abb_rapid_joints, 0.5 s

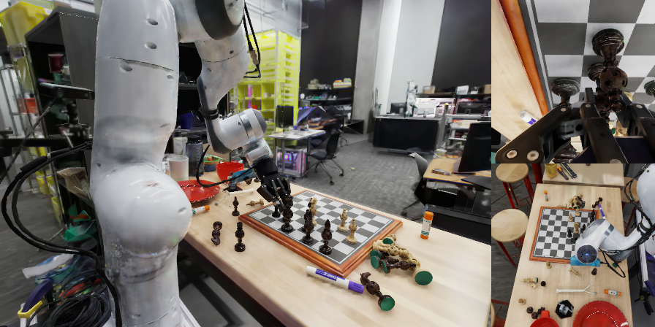R joints -3 8 29 -131 -42 113 141, 458 71 66, 0 -61 -79, 100 -1 1, 21. Camera -103 -384 399, 64 73 -26, 75 -66 0
MoveAbsJ [-3.4,7.6,28.5,-130.9,-41.5,112.8,141.4], vmax, fine, tool0;
g_MoveTo 20.7;

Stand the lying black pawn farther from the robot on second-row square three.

MoveAbsJ [-3.3,7.5,28.7,-130.7,-41.3,112.5,141.3], vmax, fine, tool0;
g_MoveTo 39.3;
